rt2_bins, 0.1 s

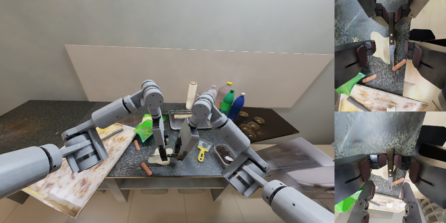R 498 -87 77, 0 21 -98, -100 -1 -1, 21. L 500 -5 118, 0 -17 -99, -100 -1 0, 101. Base. Camera 61 1 765, 80 -2 -60, 0 -100 4

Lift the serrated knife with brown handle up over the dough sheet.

0 128 128 128 128 128 128 204 128 126 127 128 129 129 96 128 128 128
